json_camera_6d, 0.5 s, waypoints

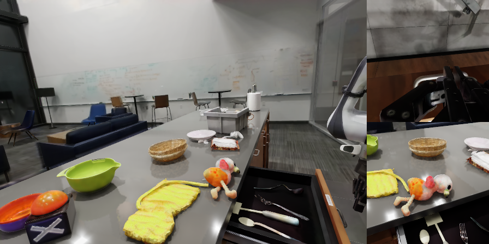R 594 290 603, -18 98 13, -48 2 -88, 9. Camera 404, -8 -97 -21
{"arm": {"position": [0.594, 0.290, 0.603], "rotation": [0.860, 0.220, -0.460, -0.476, 0.024, -0.879], "gripper": 0.009}}

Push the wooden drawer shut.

{"arm": {"position": [0.590, 0.343, 0.626], "rotation": [0.875, 0.206, -0.438, -0.450, 0.013, -0.893], "gripper": 0.009}}
